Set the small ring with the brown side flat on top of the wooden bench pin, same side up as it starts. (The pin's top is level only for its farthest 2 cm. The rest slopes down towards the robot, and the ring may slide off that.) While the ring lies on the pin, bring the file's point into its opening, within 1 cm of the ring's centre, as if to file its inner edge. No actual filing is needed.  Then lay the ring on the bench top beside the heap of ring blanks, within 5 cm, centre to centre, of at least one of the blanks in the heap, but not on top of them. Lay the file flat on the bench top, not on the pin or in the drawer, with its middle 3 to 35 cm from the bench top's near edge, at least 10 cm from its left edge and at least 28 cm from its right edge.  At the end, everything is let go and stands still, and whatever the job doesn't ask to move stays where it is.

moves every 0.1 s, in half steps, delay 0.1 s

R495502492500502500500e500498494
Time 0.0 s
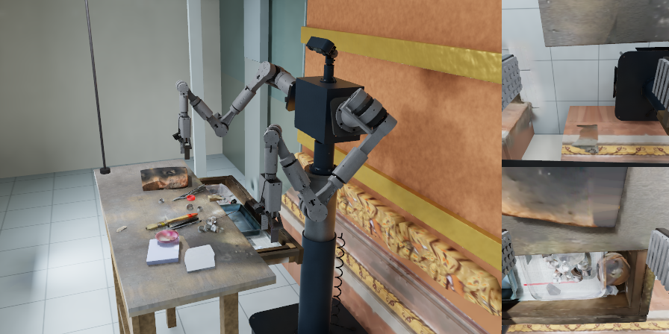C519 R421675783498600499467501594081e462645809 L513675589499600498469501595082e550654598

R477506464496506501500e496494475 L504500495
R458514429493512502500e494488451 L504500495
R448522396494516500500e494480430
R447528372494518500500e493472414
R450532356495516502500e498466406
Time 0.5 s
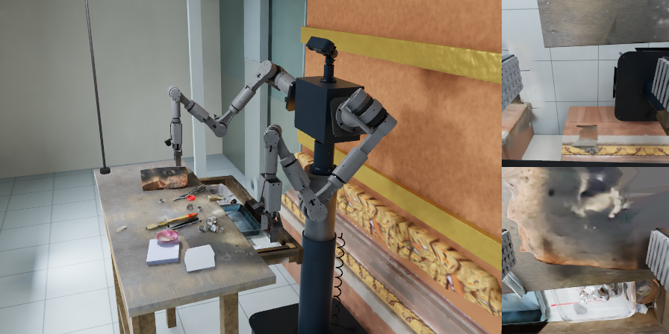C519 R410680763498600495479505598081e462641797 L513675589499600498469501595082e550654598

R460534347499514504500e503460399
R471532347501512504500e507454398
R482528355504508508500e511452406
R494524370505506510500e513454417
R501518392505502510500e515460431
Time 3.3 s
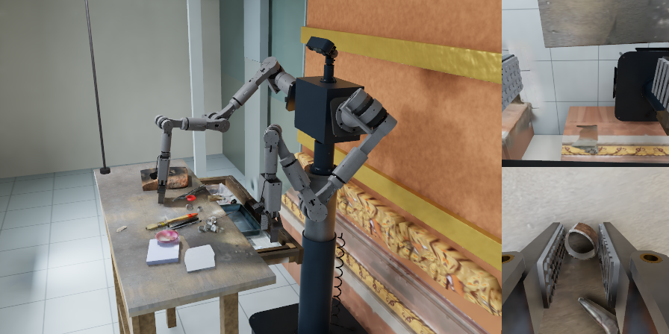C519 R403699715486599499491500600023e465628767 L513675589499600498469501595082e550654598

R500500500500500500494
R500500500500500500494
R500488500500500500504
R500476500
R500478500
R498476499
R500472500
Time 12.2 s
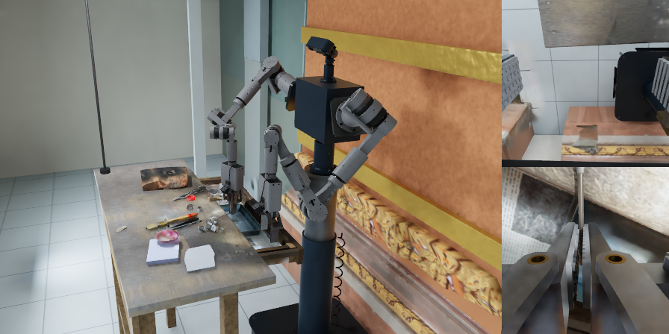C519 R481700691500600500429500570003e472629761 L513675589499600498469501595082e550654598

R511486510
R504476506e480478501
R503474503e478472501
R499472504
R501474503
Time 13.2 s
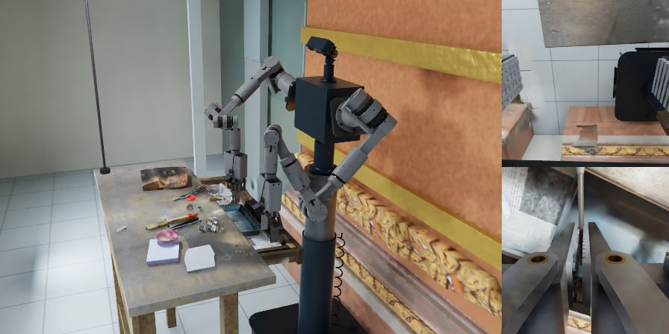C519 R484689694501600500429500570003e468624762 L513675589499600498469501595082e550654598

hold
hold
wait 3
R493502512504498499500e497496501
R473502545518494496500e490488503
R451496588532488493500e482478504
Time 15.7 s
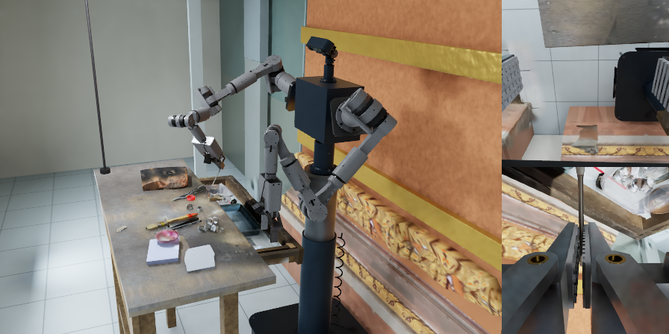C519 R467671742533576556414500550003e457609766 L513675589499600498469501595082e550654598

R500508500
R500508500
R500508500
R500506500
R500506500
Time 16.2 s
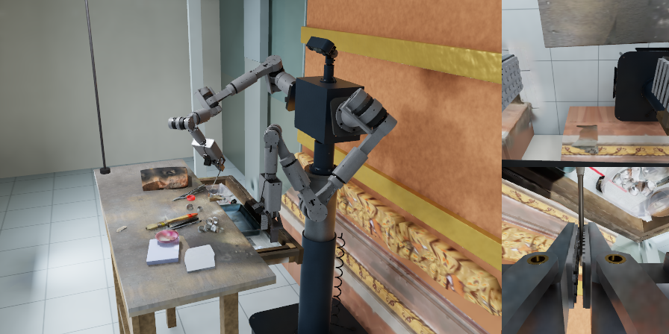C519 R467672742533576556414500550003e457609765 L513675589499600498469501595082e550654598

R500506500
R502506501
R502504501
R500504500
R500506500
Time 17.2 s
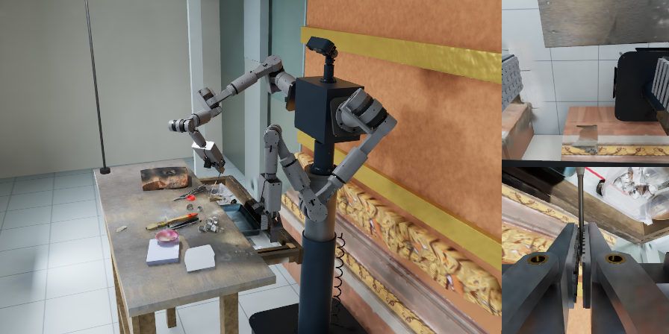C519 R467675742533576556414500550003e458610765 L513675589499600498469501595082e550654598

R500504500
hold
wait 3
R502490501
R503480503
R502478505
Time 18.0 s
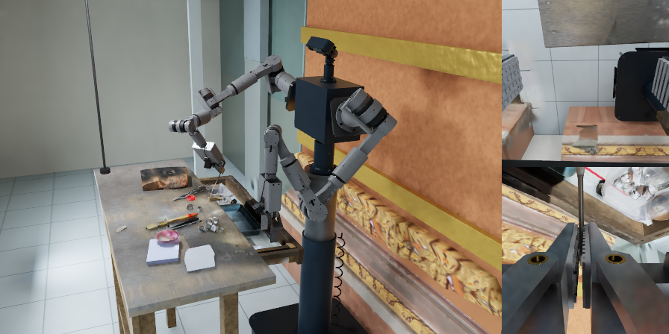C519 R467673742532576556413500550003e457610765 L513675589499600498469501595082e550654598

R501478504
R499486502
R500496500
hold
hold
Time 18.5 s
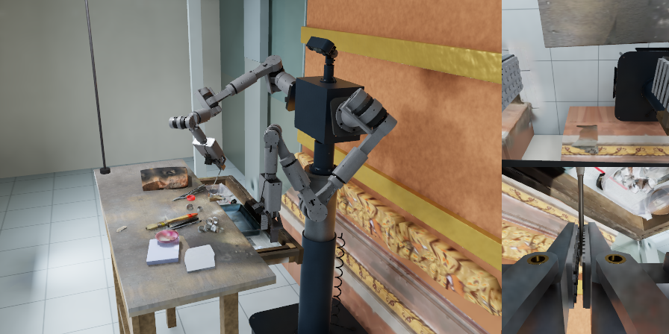C519 R467671742532577555413501550003e456611768 L513675589499600498469501595082e550654598

hold
R490512492493502502500e498504506
R460538469478508507500e492514521
R417566446461516513500e488524534
R374578437452522521500e482534549
R329576448451524529500e483536558
R303562473455524537500e484536560
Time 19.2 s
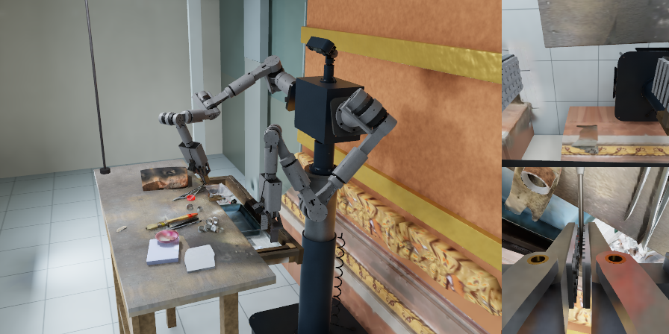C519 R440687729523595521421506560003e454616775 L513675589499600498469501595082e550654598

R301542504465524538500e485532558
R330524523478520532500e490522545
R393510525488512521500e494514528
R461502513495504507500e497506514
R496502505
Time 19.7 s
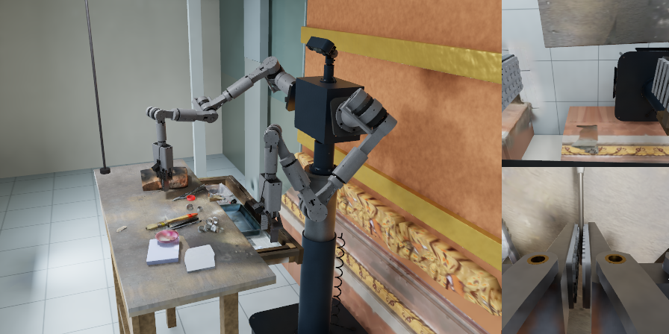C519 R405693732501600501429500570003e451621786 L513675589499600498469501595082e550654598

hold
hold
hold
R500512500
R500524500
R500516500
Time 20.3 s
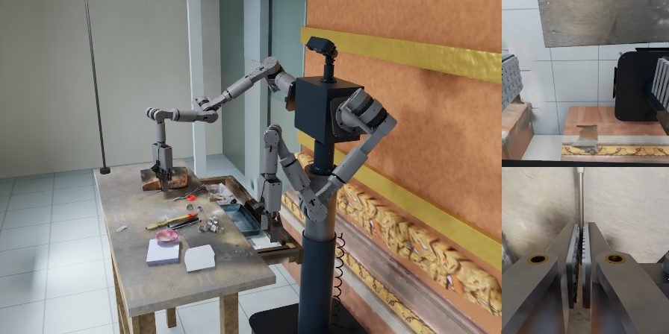C519 R405696731501600500429501570003e451622786 L513675589499600498469501595082e550654598

R502514501
R500518500
R500512500
R502508501
R500510500
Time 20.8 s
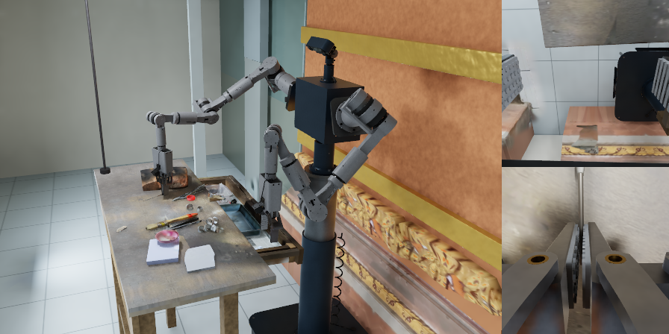C519 R405699731501600500429501570003e452623786 L513675589499600498469501595082e550654598

R500506500500500500514
R500502500500500500513
R500500500500500500510
hold
hold
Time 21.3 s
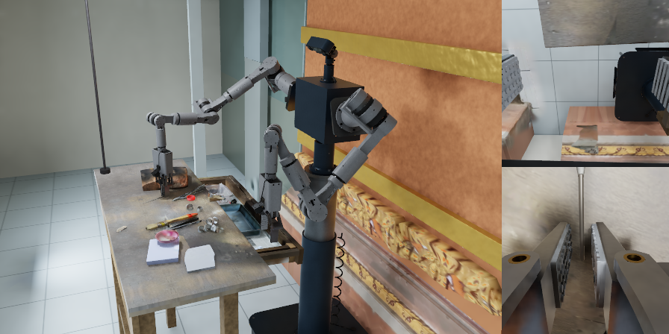C519 R405699731501600500429501570013e452623785 L513675589499600498469501595082e550654598

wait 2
R500488500500500500505
R500476500500500500505
R500474500
R498474499499502502521
R498472499500502500521
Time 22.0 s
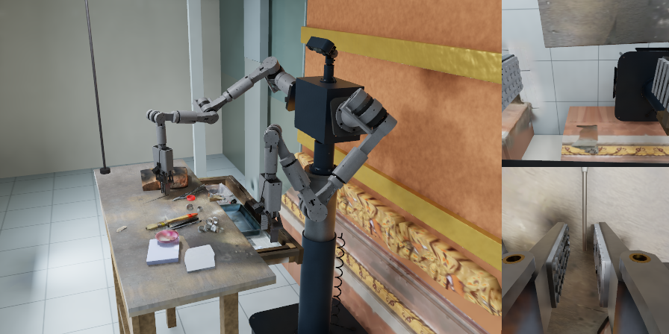C519 R405695731501600500429500570022e451622786 L513675589499600498469501595082e550654598

R500472500500500500515
R498484499
hold
hold
hold
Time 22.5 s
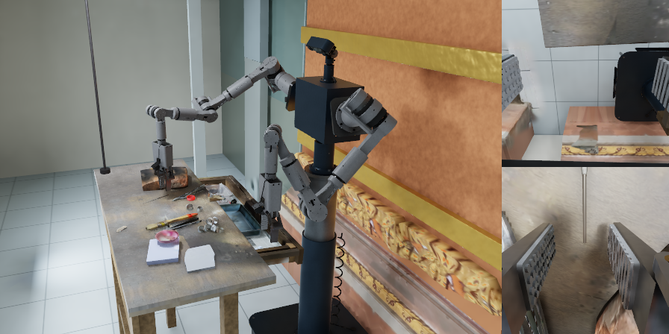C519 R405691731501600500429500570036e451622786 L513675589499600498469501595082e550654598

hold
R505500498500496500500e501502503
R516496487497482501500e504512508
R534494476492466504500e507522515
R556494469490452505500e510534525
R578496467490440505500e513538528
R599496468490432503500e515538529
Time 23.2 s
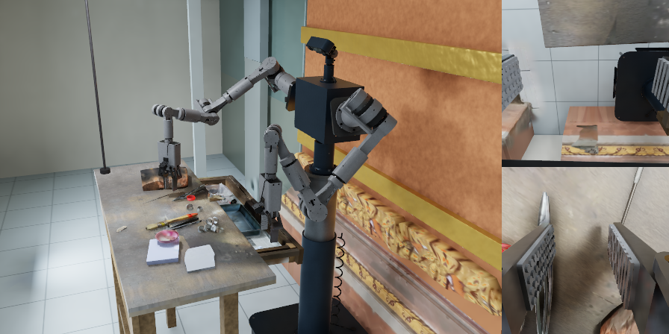C519 R417689724499600492409502541036e453627791 L513675589499600498469501595082e550654598

R615496476490428503500e516540531
R624498486490428503500e520540533
R626500499491432501500e518538532
R615500506493440502500e517530530
R590500509496454501500e513522522
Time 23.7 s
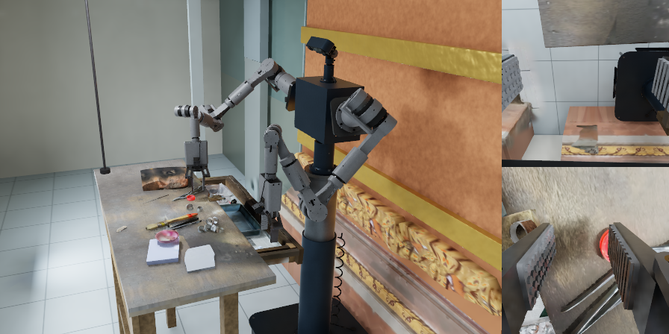C519 R451688721505599484404501473036e457636798 L513675589499600498469501595082e550654598

R554502509498474499500e508514514
R519502505498492499500e504506508
hold
hold
hold
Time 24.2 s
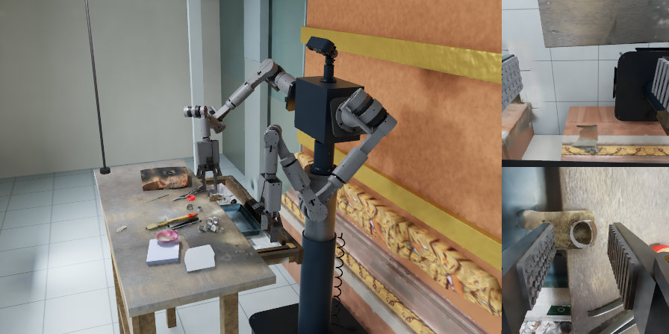C519 R455688722507598484406501466036e458638800 L513675589499600498469501595082e550654598

hold
R500508500
R500516500
R500516500
R500512500
R500512500
R499512502
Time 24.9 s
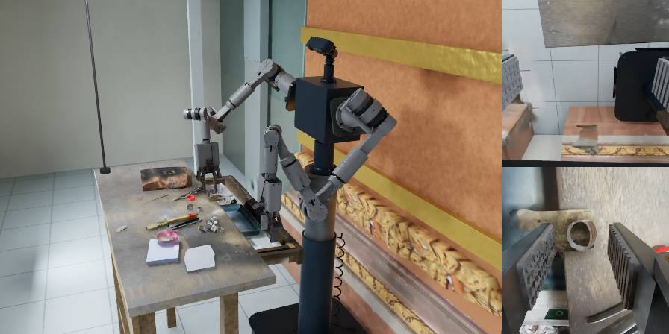C519 R455692722507598484406501466036e459639801 L513675589499600498469501595082e550654598

R501512503
R500510500
R500510500
R500508500
R502506501
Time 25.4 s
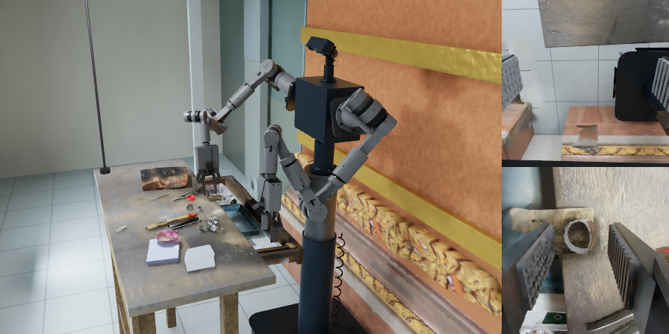C519 R455694722507598484406501466036e460640802 L513675589499600498469501595082e550654598

R502504501500500500480
R500502500500498500480
R500500500500498500487
R500500500500500500495
R500500500500500500495
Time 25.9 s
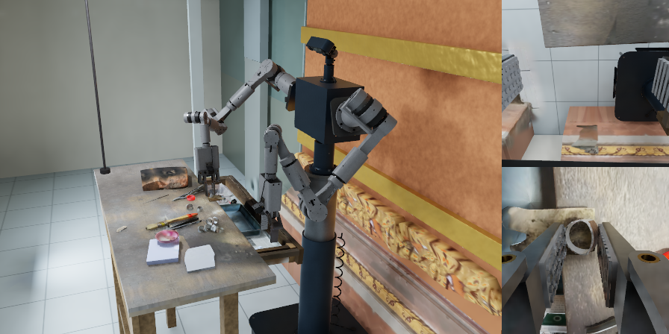C519 R455695723507598484406501466022e460640802 L513675589499600498469501595082e550654598

R500500500500500500495
R500488500500500500505
R500476500
R499476497
R499488497
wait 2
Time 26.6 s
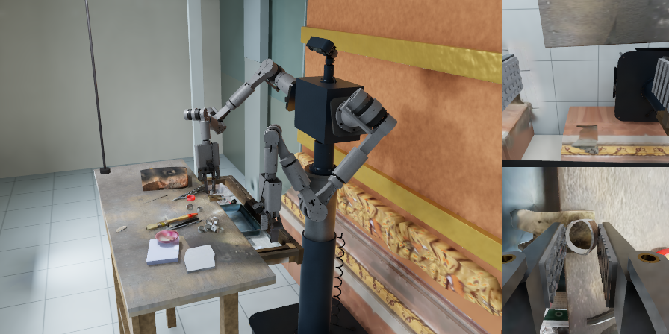C519 R455691722507598484406501465022e459639800 L513675589499600498469501595082e550654598

hold
R498500493e500500494
R496498471498502499500e502496477
R491496442496506499500e503492456
R492494416494506498500e506486436
R495492396492504497500e512480421
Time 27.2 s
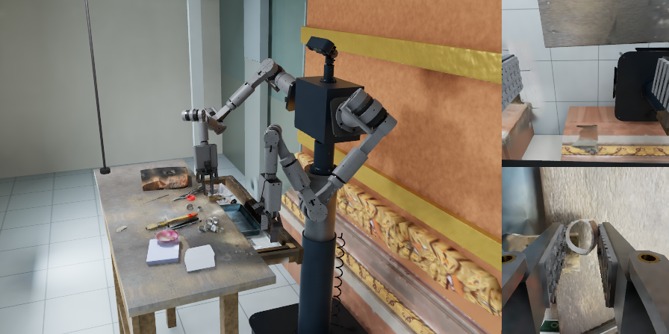C519 R453691712507598482405501469022e460637792 L513675589499600498469501595082e550654598

R502490384493504495500e516472408
R512492379495504496500e522464399
R521494378e529458396
R532496384e536454394
R543500394502496501500e543450401
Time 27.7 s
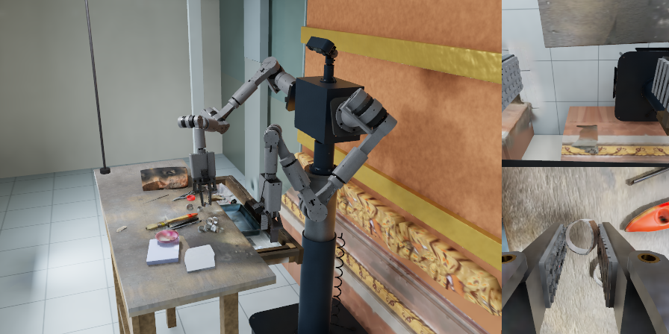C519 R457690678509597478404502472022e468627766 L513675589499600498469501595082e550654598

R551504408504494501500e546450408
R553504424506494502500e549452418
R554506441506494502500e546456432
R548506456505494504500e541464447
R534506472505494504500e531472460
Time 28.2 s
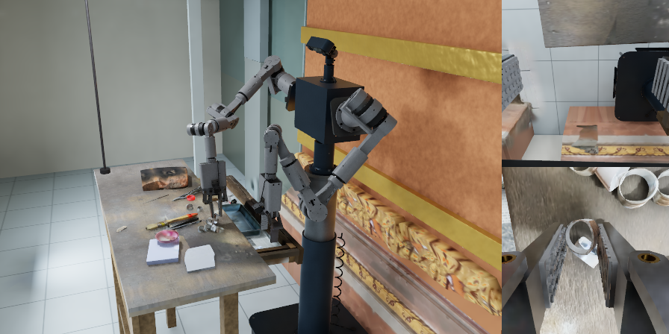C519 R469692662507598483406501467022e477617749 L513675589499600498469501595082e550654598

R521504484e520482475
R508502495e508492490
hold
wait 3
R500510500
R497522501
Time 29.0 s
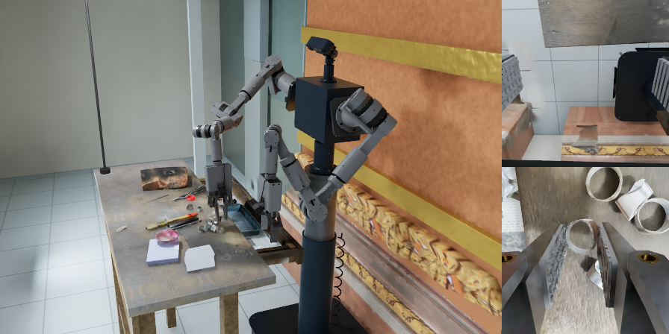C519 R471693660507598483406501466022e480615745 L513675589499600498469501595082e550654598

R499520502
R499518502
R500518500e494490500
R501516503e492488499
R495512502
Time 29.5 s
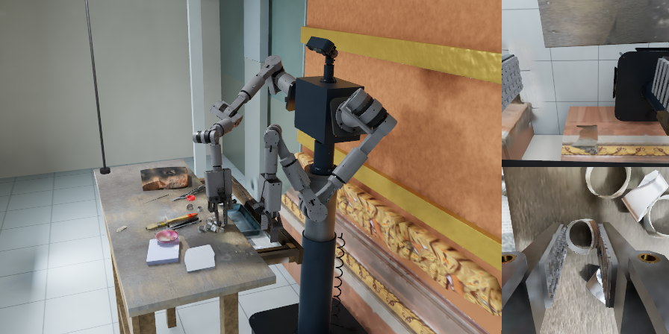C519 R471698661507598484406501466022e480615745 L513675589499600498469501595082e550654598

R497510501
R502506501502500501514
R500502500500500500513
R500500500500500500510
hold
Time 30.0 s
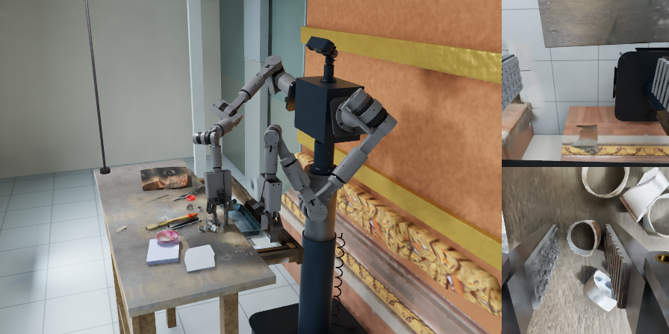C519 R471699660507598484406501466033e480614745 L513675589499600498469501595082e550654598

hold
hold
hold
R500488500
R500476500
R498478499
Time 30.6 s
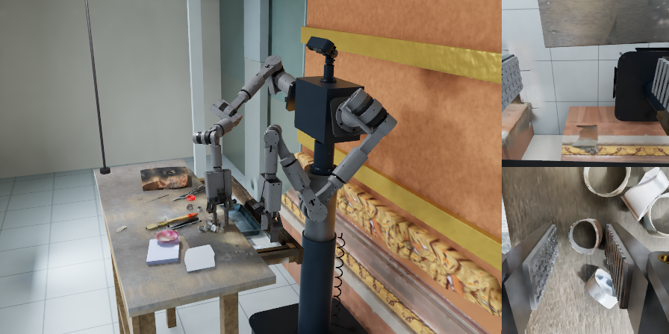C519 R471696660506599484406501466033e479613745 L513675589499600498469501595082e550654598

R498478499500500500512
R500474500500500500512e484478503
R501476498500500500509e484478503
R493488502
hold
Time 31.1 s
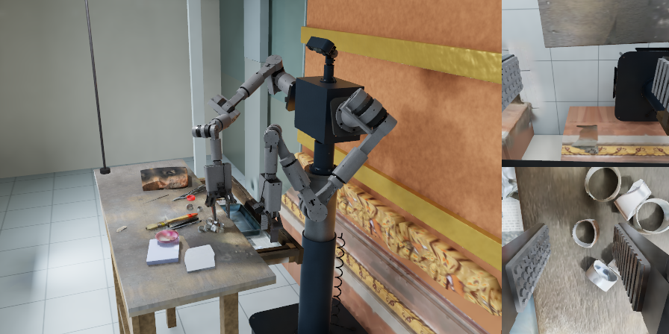C519 R471692660507598484406501466043e477611746 L513675589499600498469501595082e550654598

hold
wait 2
R495494502e494502506
R481478510497502501500e475504521
R468460524494504500500e451504542
R460452545e436502558
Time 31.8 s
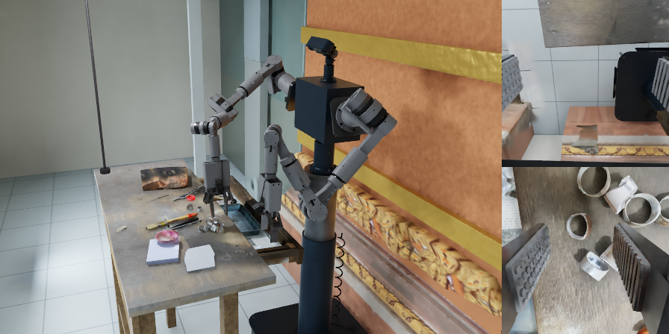C519 R467685664507598482406500467043e470610752 L513675589499600498469501595082e550654598

R460454564e433498567
R470458576e433498572
R481468582504498501500e442498571
R490480575506496502500e456496556
R496490547e474496537
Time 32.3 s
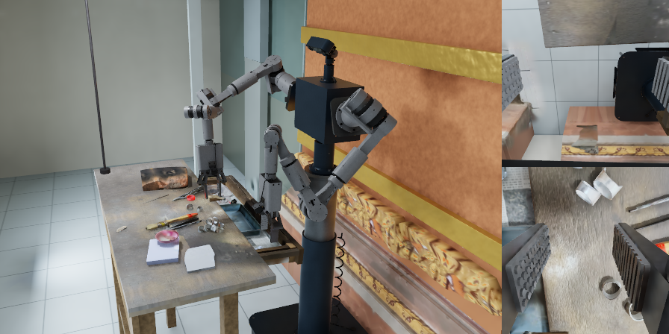C519 R462677681506598484406501466043e458610764 L513675589499600498469501595082e550654598

R497498520e489500517
R499500504
hold
hold
hold
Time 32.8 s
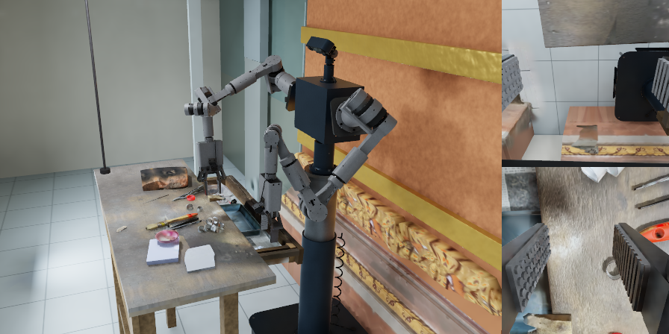C519 R461677684506599484406500466043e455610768 L513675589499600498469501595082e550654598

hold
hold
hold
hold
hold
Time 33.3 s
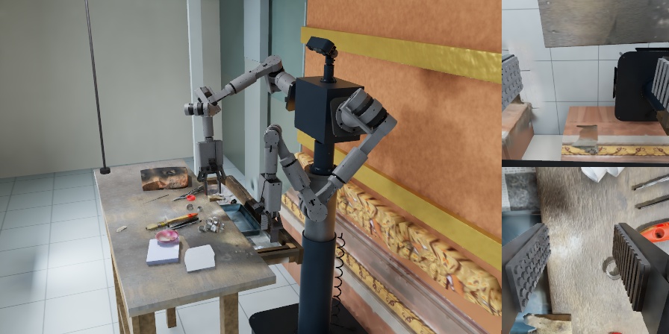C519 R461677684506599484406500466043e455610768 L513675589499600498469501595082e550654598

hold
hold
hold
hold
hold
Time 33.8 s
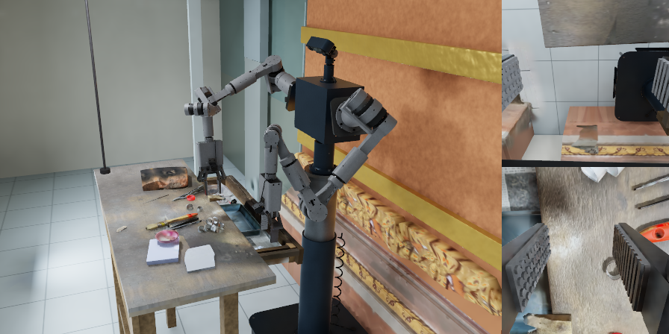C519 R461677684506599484406500466043e455610768 L513675589499600498469501595082e550654598

done
